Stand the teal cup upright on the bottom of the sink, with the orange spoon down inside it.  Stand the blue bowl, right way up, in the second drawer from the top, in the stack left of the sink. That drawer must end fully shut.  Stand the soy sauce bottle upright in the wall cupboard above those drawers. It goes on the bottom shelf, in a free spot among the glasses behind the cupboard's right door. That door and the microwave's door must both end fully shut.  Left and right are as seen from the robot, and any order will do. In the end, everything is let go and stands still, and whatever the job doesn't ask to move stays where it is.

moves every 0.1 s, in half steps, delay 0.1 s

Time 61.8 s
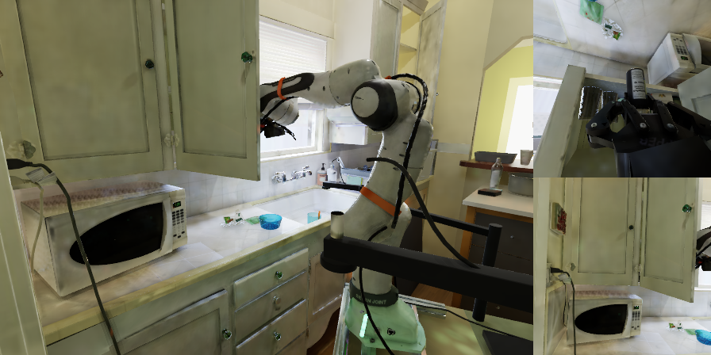C514 R470532551435566539450501413044e580496431

R467472530500508504490
R467470530500508504490
R467466530500508504490
R465464530500508504490
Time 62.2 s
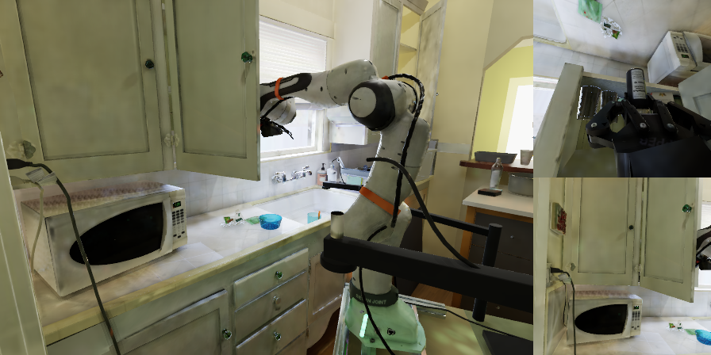C514 R468532552436566539449501414044e579496432

R471466528501508506490
R477468527501508506490
R481470526501508506490
R484470524500508504490
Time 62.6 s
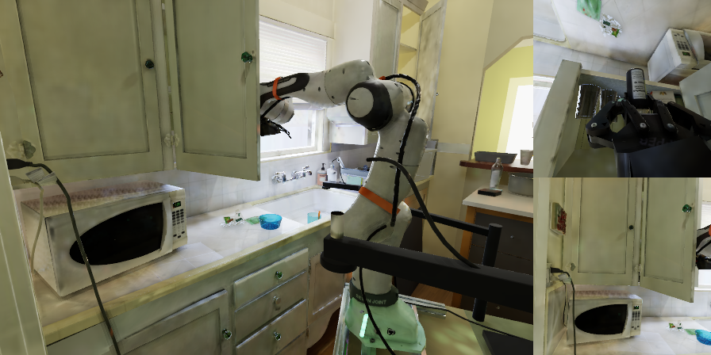C514 R465531552436566539449501414044e578496433

R484470524500508504490
R484472524501508506490
R485476520500506504490
R489486516
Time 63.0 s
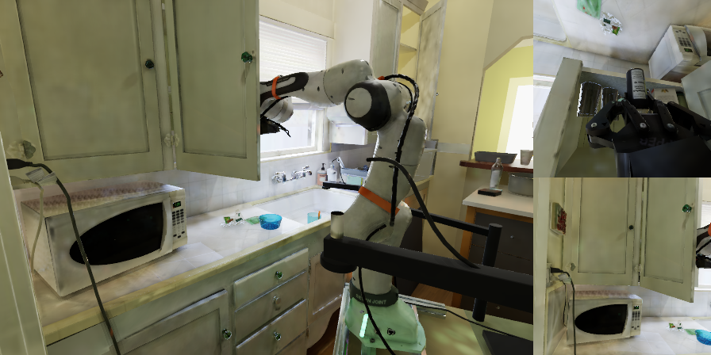C514 R465530553436566540447500415044e577496434

R493492509
R498498505
hold
hold
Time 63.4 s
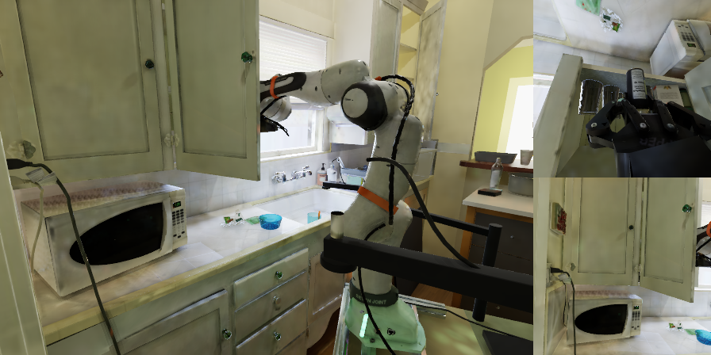C514 R463528556436565541446499416044e576496436

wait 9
R503500497
R503502497
R501502497
R501504497
hold
hold
hold
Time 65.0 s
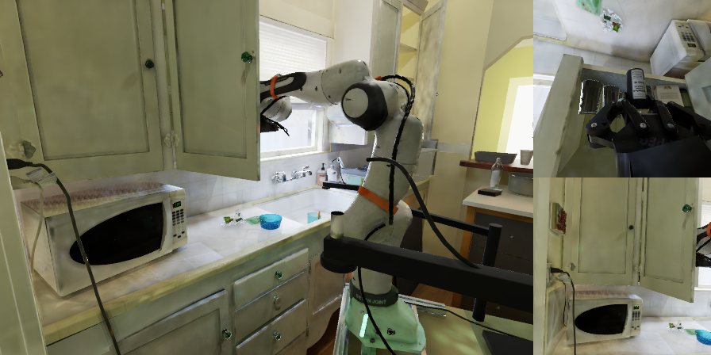C514 R463528556436565541446500416044e576496436

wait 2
R477502517
R453504533
R431506552
R413508566
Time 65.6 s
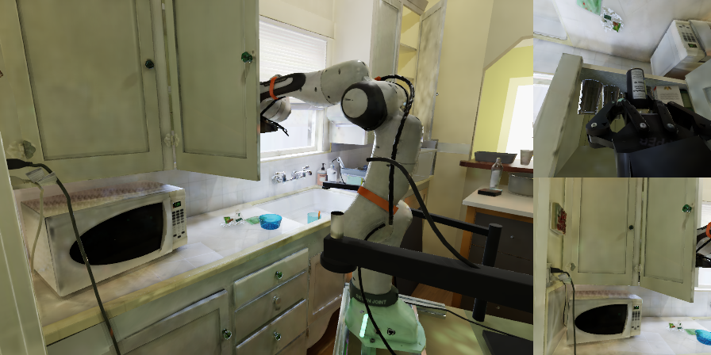C514 R462528556436565542446501416044e575496437

R403508577
R402508582
R424502566
R430502561
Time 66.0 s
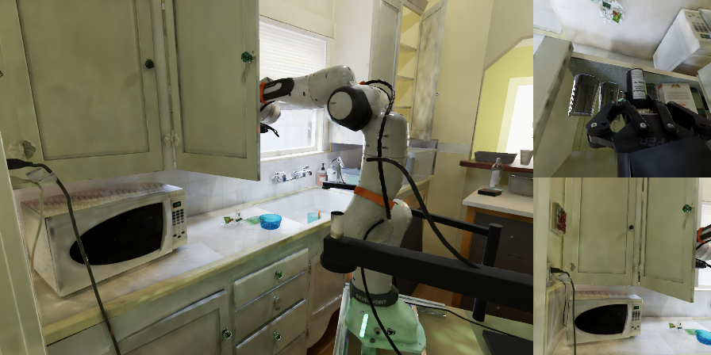C514 R451530563436565541446501416044e568498446

R439500555
R441500550
R448500542
R457508536
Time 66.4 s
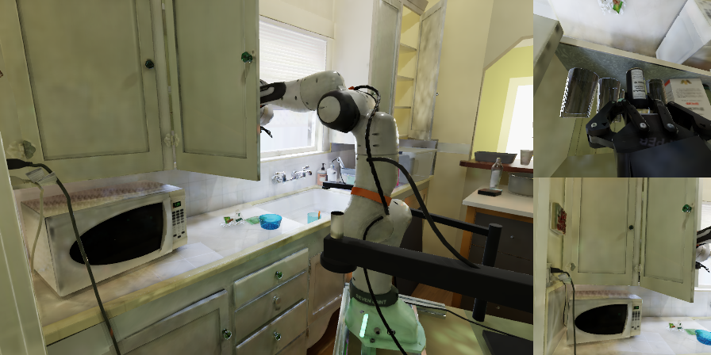C514 R444531569436565542446501416044e563501453

R463512531
R468516527
R471516524
R476512521
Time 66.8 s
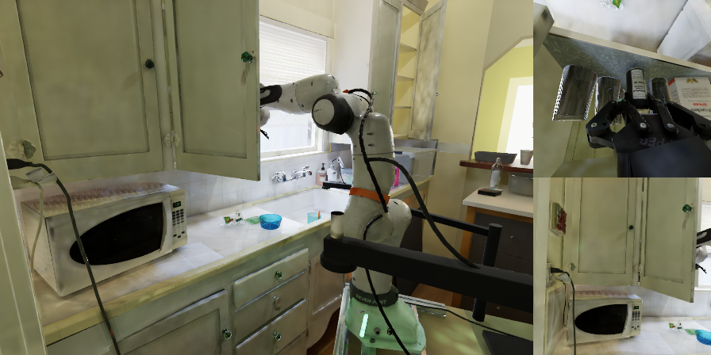C514 R441533572436565541446501416044e560502457

R478512520
R479514518
R481516517
R483512516
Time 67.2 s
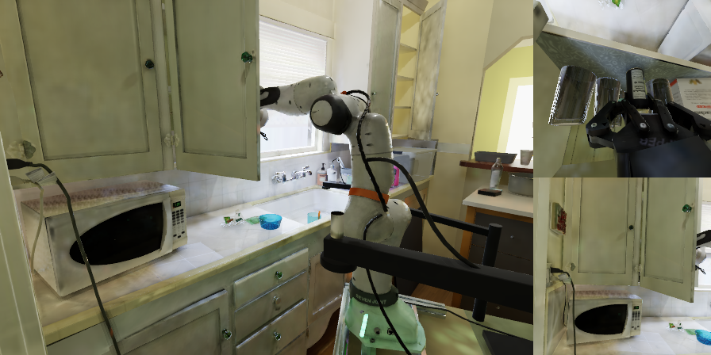C514 R440534573436565541446501416044e559503458

R484512513
R486512513
R486512513
R486512513
R486512513
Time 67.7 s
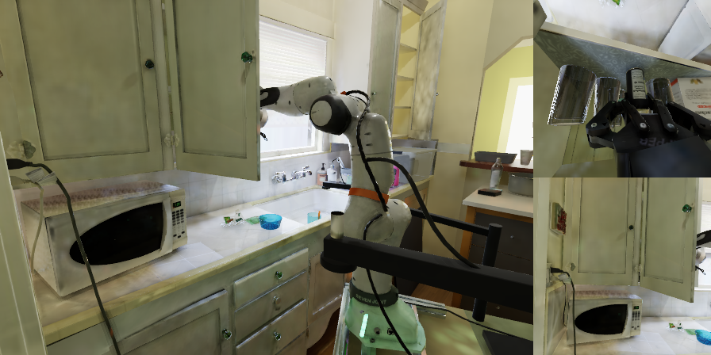C514 R439534573436564542446501416044e558503459

R488512512
R491512508
R495512504
R500512500
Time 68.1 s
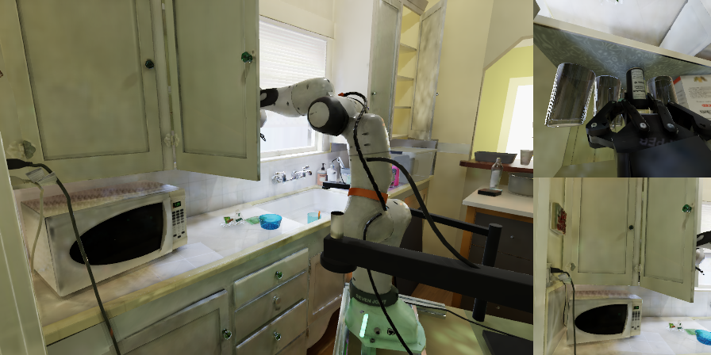C514 R437534575435564542446500416044e557504460

R503512497
R505512496
R505512496
R503506497499498498528
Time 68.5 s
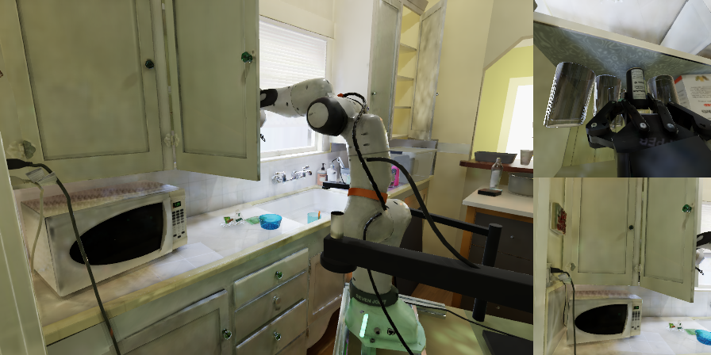C514 R437534575435564542446500416044e557505461

R501500497500500500528
R501498497500500500528
R501494497500500500521
R524480479501500502512
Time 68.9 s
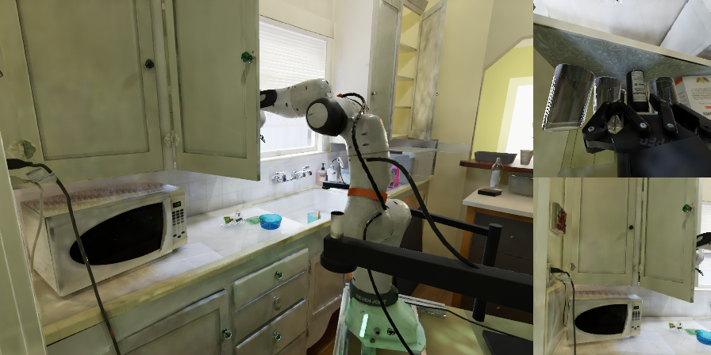C514 R437536575435564542446500416060e556505461

R548470460
R572462445500500500500
R590460432497502499500
R606460428492504492460
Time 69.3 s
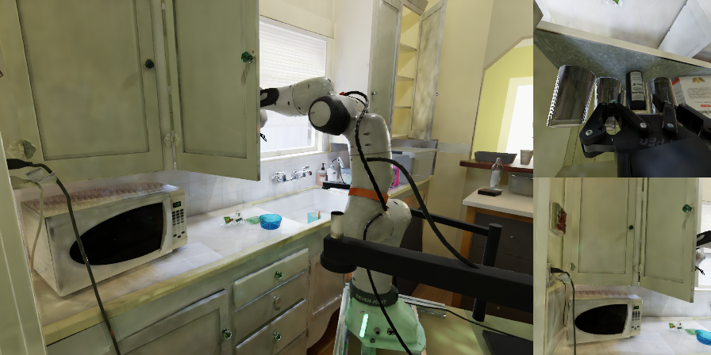C514 R440534573436564542445500416072e559503458

R614464426486506489460
R616466430483508486460
R616466436479510483460
R614468442479512481460
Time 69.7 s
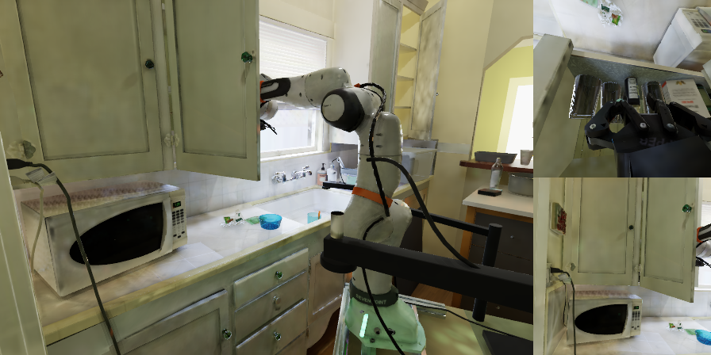C514 R452529565441570539443498418045e566499449

R611468445478512479460
R606468447478514479470
R602462449479514481480
R597460451479512481490
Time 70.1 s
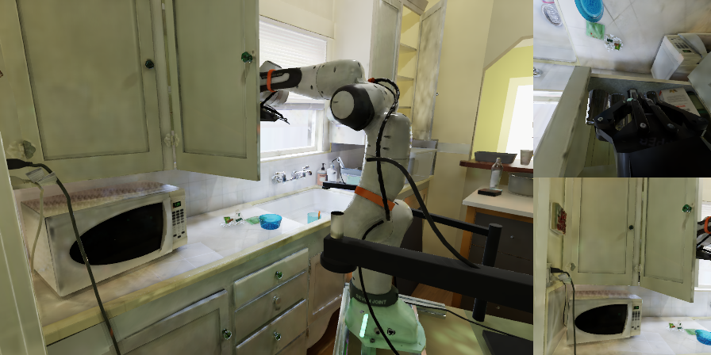C514 R467526558452581533438495422006e571497443

R595460448479512483500
R592462447482514484500
R589464444485514485500
R586466436487514486500
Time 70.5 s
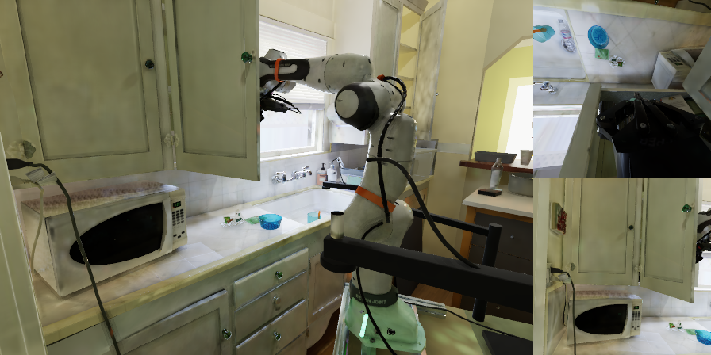C514 R481522551463589527432493427000e574497440

R583468431490514487500
R582472427493514488500
R579476422496516491500
R579482416500516491500
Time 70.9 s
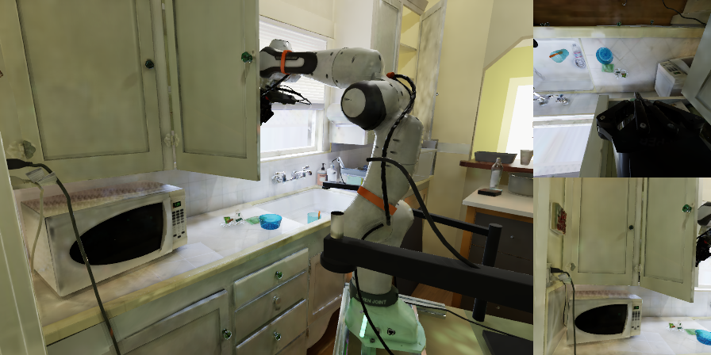C514 R492519543472593524426495433000e577496435

R577490412503516492500
R573498403506516493500
R569502398509516496500
R566506397511514495500
